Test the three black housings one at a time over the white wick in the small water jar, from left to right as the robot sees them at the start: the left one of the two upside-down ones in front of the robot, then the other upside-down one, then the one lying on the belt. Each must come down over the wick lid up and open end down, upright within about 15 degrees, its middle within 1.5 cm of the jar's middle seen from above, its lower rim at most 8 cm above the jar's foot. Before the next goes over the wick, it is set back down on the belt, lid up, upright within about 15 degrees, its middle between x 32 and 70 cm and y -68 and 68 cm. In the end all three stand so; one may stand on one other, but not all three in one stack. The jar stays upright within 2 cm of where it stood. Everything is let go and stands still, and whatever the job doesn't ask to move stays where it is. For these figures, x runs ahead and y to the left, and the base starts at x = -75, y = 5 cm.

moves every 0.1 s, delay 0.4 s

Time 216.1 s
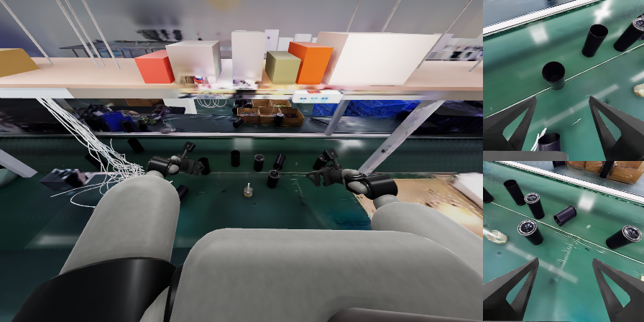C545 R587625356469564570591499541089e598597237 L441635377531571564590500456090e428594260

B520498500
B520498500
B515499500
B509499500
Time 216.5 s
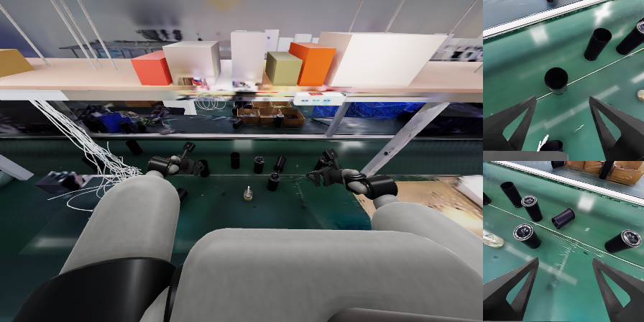C545 R584626355469564570591499542089e596598237 L438636375530571564590500457090e427594258

hold
hold
hold
hold
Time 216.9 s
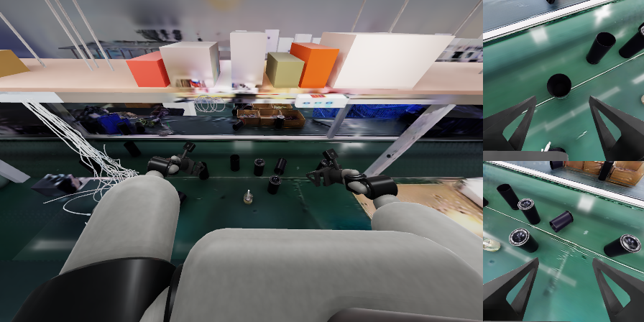C545 R589622356468564570591499542089e602594237 L443632374530571564590500457090e432591257

L501506506
L501514511
L504524517500500499500
L506525524
L508523522
L509519519
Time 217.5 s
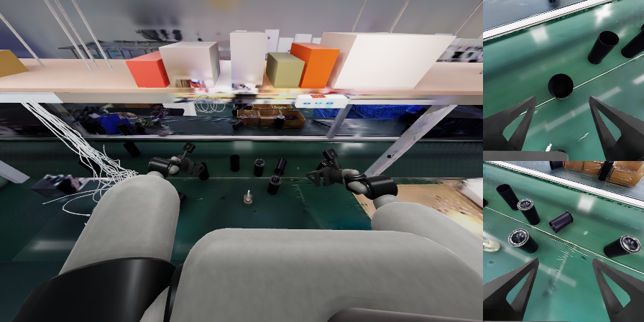C545 R591621357469564570591499541089e602593238 L445637379531571563590500457090e434589263

L507510515
L505505511
L503499507501500500460
L501497504501500500460
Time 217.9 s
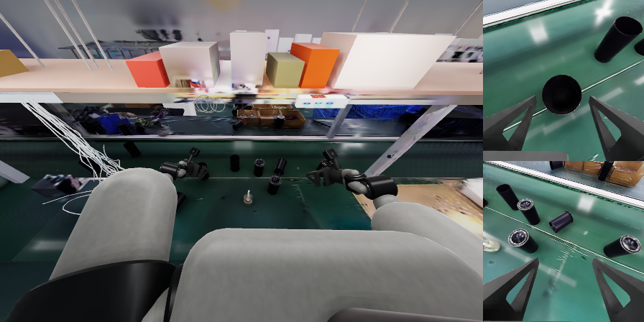C545 R591621357469564570591499541089e602593238 L446647385531571563590499457090e438590269

L502496503501500500460
L502496502501500500460
L501496502501500500460
L501497502500500500460
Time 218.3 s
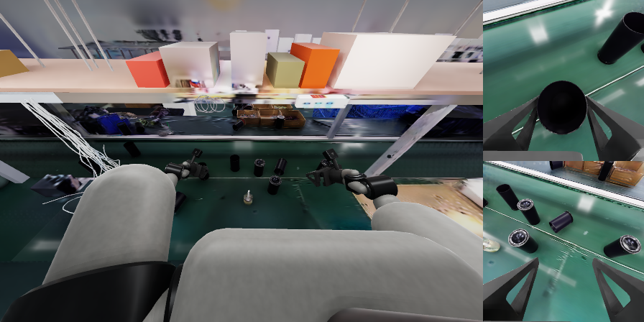C545 R591621357469564570591499541089e602593238 L447649387531571564590499457062e440590272

L501498501
L501497502
L501497502
L501497501
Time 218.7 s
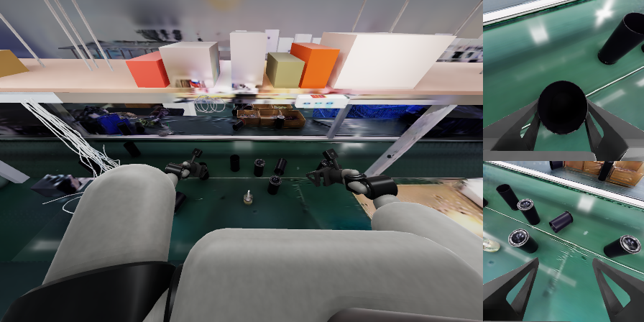C545 R591621357469564570591499541089e602593238 L448649387531571564590499457062e441590272

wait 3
R494497502501498503500 L500490500501500497490
R488495503501496505500 L500481500502501493490
R474489507502493510500 L502460500504501485490
R463483510504489514500 L502446498505501479490
R458480512505488517500 L511453496506502475490
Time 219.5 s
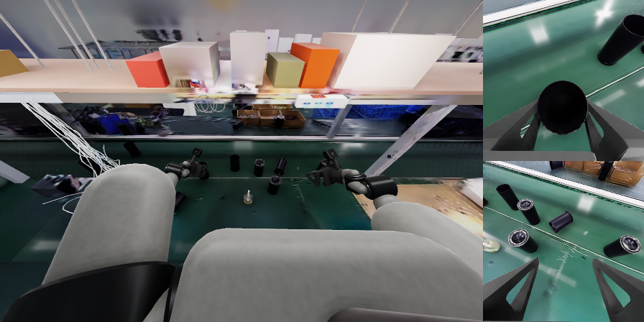C545 R590621357468563570591500542089e602593238 L448647388532569565590498457062e440590271

R459480512504488517500 L520469493506503473490
R458479512504487517500e499499517 L525481490505503472490
R459478513505487517500e499499519 L528480491506503472490
R459479512505488517500 L526474494507502472490
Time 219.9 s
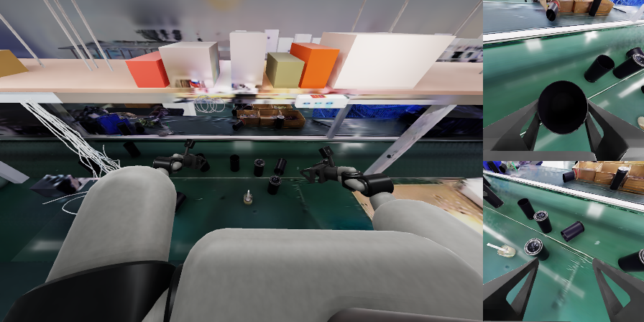C545 R576616361447552567583514554089e601593242 L449626389550551570586476456062e440591269

R458479511505488517500 L525473495507502472490
R458477511505488517500 L526473495508502472490
R460476512505488517500 L525475494507502472490
R459476512505488517500 L523476493507502472490
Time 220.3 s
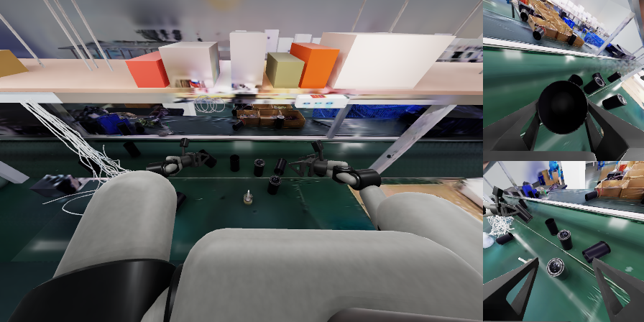C545 R559609366426533559568529568089e599594250 L459618386566524571570448451062e445596266

R459477512505487517500 L522475494507502472490
R459476512506487517500 L521476494507501471490
R460475512506488517500 L521476493507501471490
R459475511505488517500 L520476493507501471490
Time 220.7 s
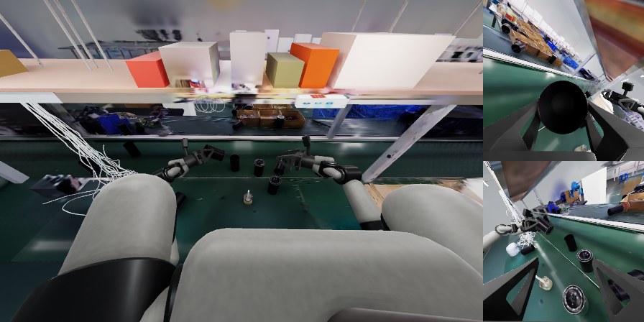C545 R545603370414514549550537578089e594596258 L468609385571495570549433445062e453600265

R459475511505488517500 L521476493507502471490
R463476511505488517500 L521477493507502473490
R465477510505489515500 L519479493507502475490
R472481508504492512500 L513483494505501480490
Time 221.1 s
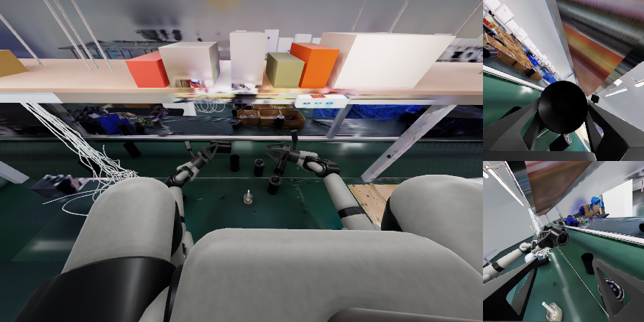C545 R526595375406488532524541588089e585596270 L477598383561458567517424437062e465604265

R476483505504493510500 L510486495504500483490
R485489503503495506500 L506491496503500489490
R490492501502496504500 L504494496503500492490
R496494500502498502500 L500495497502500496490
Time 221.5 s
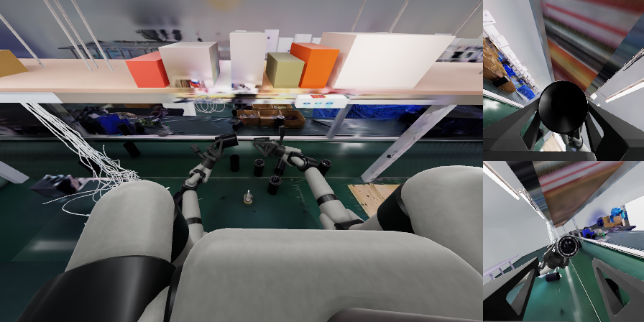C545 R515589379407470519506540592089e577594279 L484591381549439563495427432062e474605265

R498497499 L499498497
R499498498 L499500497
R500498498 L498500498
R500498499 L498500498
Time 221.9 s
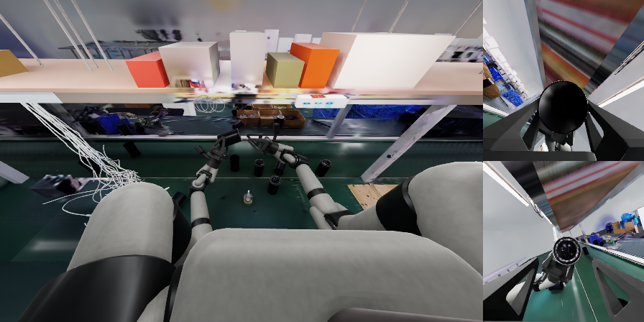C545 R511587380408464515500538593089e572593283 L486588381542433561487429431062e479606265

R500498499 L498499498
L499499498
L499499498
hold
hold
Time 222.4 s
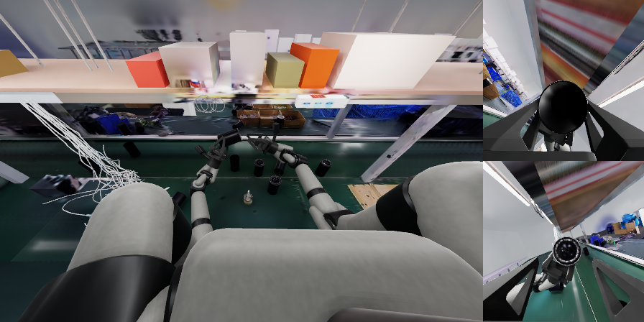C545 R511587380408463514499537593089e572593284 L486589381542433561487429431062e479606265

hold
R493499500
R486498501
R475498502
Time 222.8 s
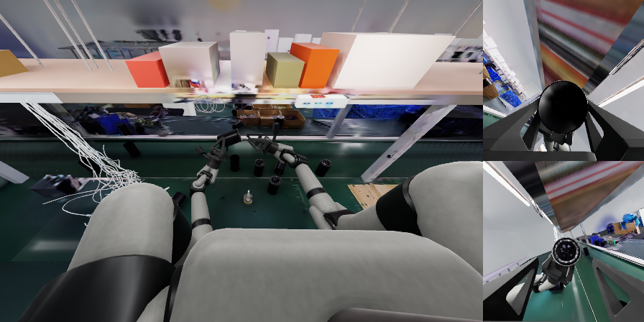C545 R511586380408463514499537593089e572593284 L486589380541432561486429431062e479606265

R469498503
R470498503
R474497504
R483499505
R489499504
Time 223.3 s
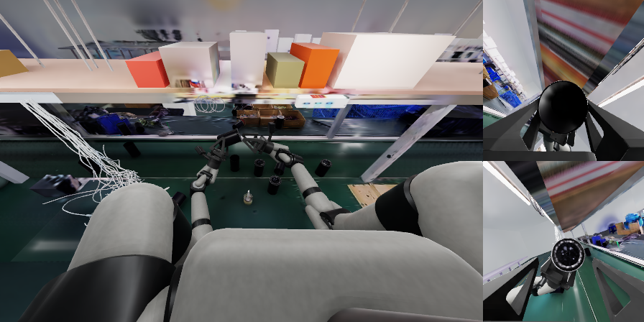C545 R502586379408463512498536593089e569593285 L486589380541432561486429431062e479606265

R496500503499501500460
R499501503499501500460
R500501502499501500460
R500500501499501500460
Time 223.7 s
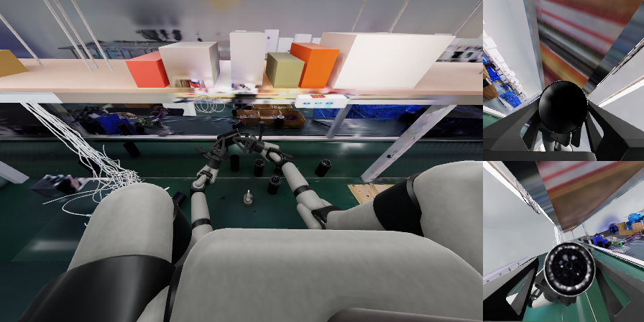C545 R494585380408463512497536593082e564592287 L486589380541432561486429431062e479606265

R500500501499501500460
R500501501499501500460
hold
hold
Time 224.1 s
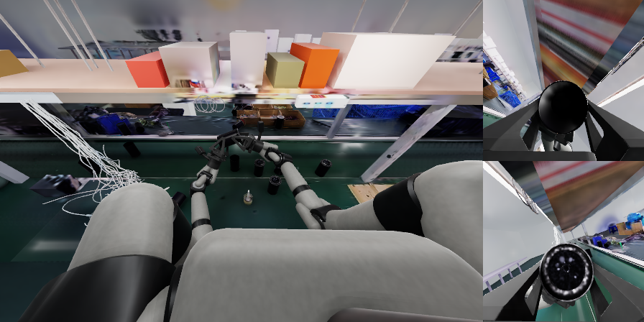C545 R494585380408463513498537593061e564592287 L486589380541432560486430430062e479606265

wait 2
L500499501500500500530
L500499500500500500530
L500499500500500500526
R500497499 L500500500500500500507
R500497499
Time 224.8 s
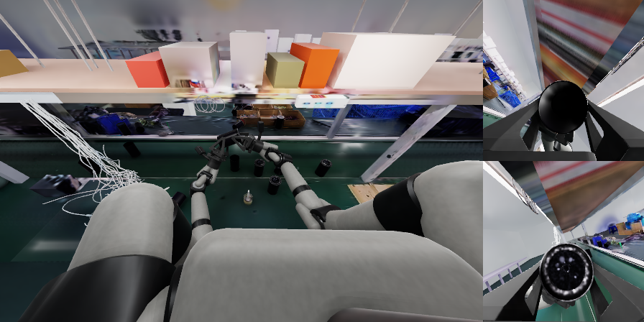C545 R493585380408463513499537593061e564592287 L486589380541432560486430430064e479606265

R500497499
R500497500
R509495501 L497505494
R517492503 L493512489
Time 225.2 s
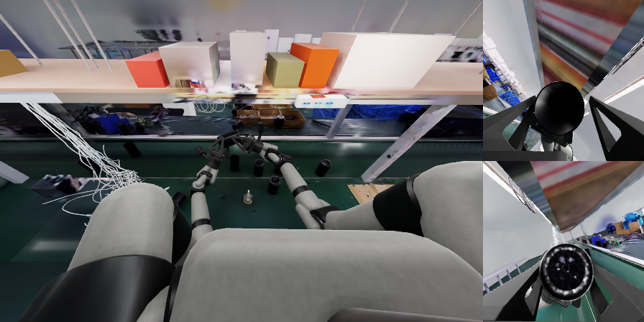C545 R493586381408463514499538593061e565592286 L486589380541432560486430430090e479606264

R529494496504497493490 L489523482499500505500
R535499488507495487490 L484532478497500511500
R526510479509493481490 L492524490496500519500
R513520472510492477490 L502509504496500525500
R505524467510490476490 L507497513496500527500
R507523467510490476490 L508495515496500527500
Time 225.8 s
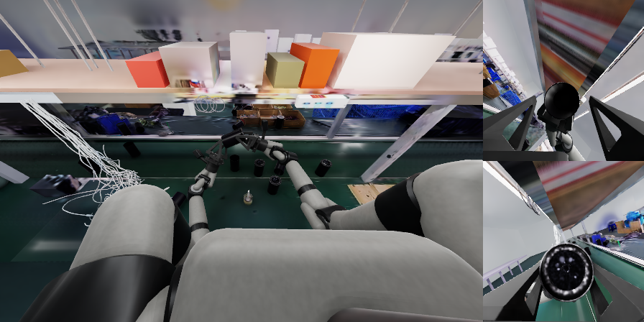C545 R502584379405470509498534594061e570591286 L482596375545435562490428431090e476607262

R510523470510491476490 L508499514495501527500
R509522469510490476490 L507502513494501527500
R508523468510490476490 L506500514495500528500
R509522469510491477490 L507500514495500528500
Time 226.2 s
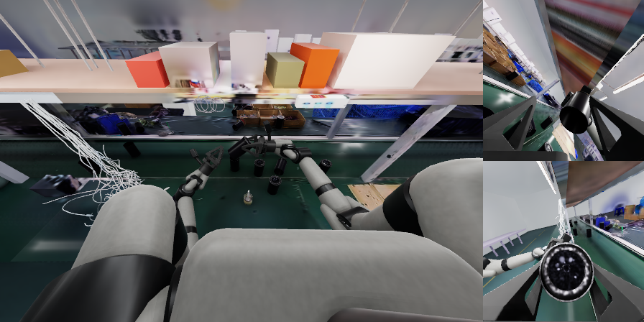C545 R505594366400506494496519598061e585587283 L483599378565461566520425437090e467606260

R509522470510492477490 L507505513495500527500
R510522471511492476490 L505509513495500527500
R509524473511492477490 L504517513495500527500
R510527475511492477490 L503521514496500528500
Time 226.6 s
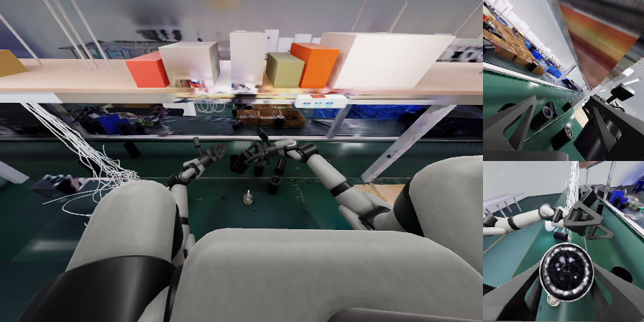C545 R507603352410539484486508599061e595581280 L486600384573493568547433442090e460603264

R508536484507496485490 L503525514495500528500
R505541495503499494490 L501527514494500527500
R505542501 L500526514495499527500
R499537498 L500525514495499527500
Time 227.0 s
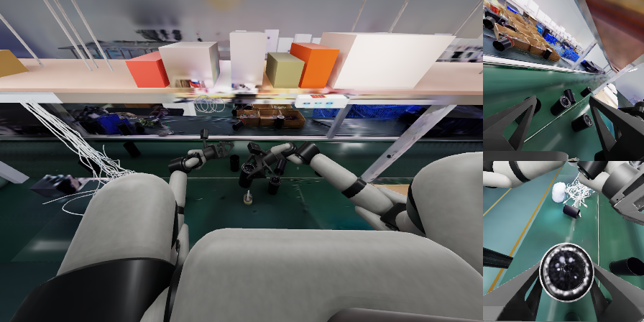C545 R509612341427566481476501597061e601577279 L489606388572520567566449445090e455599269

R496525498 L500524514495499527500
R497519501 L498523515496499527500
R498513501 L498523513497499522500
R498508500 L499525511497499518500
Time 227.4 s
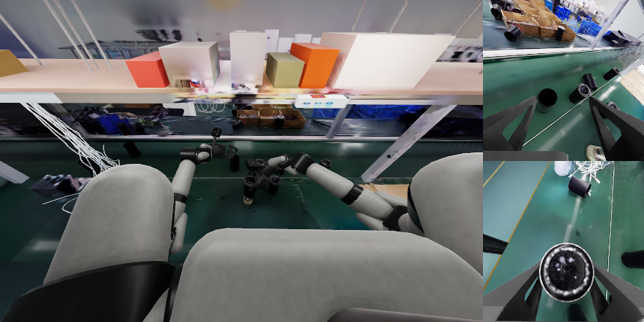C545 R511629340432571481475501597061e600578278 L492618393559549564580472447090e452593277

R498502500 L500524507498499511500
L500520504500500505500
L498513503
L498510501
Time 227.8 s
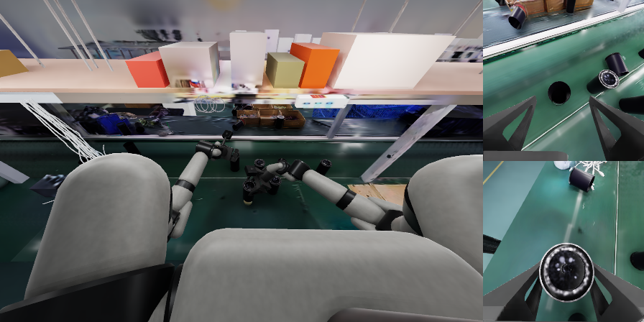C545 R511634340431570482475501597061e598581277 L492631397539570561586497449090e453588285

L501504501
hold
hold
hold
